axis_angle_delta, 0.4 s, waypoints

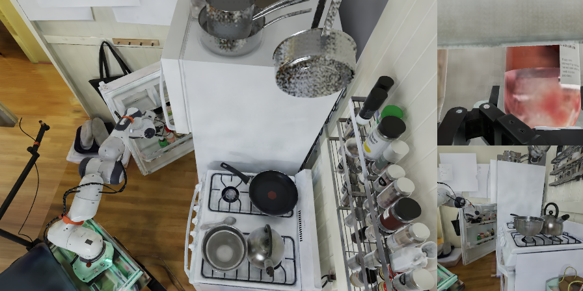R 767 496 -57, 37 81 -46, -91 42 0, 82. Camera 163 -715 1517, 41 34 -85, 65 -76 0

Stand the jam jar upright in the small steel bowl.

position: -0.5 -0.9 0.0; rotation: -0.71 0.45 -0.55 0.5; gripper: 8.2
